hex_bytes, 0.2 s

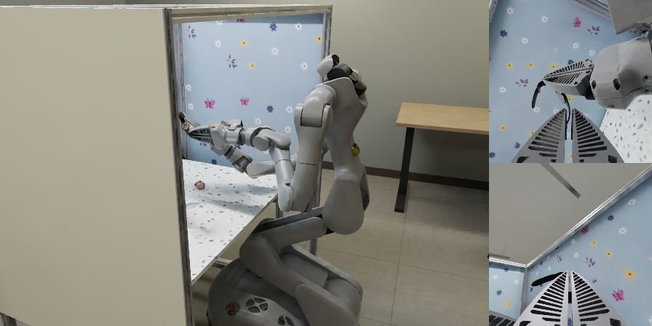R -257 455 1835, -74 -66 -11, -30 18 94, 2. L -218 517 1772, -88 8 46, 24 93 29, 10. Camera 812, 0 34 94, 100 0 0

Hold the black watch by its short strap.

800800800800800800FFF7D17F7809800800800EBF
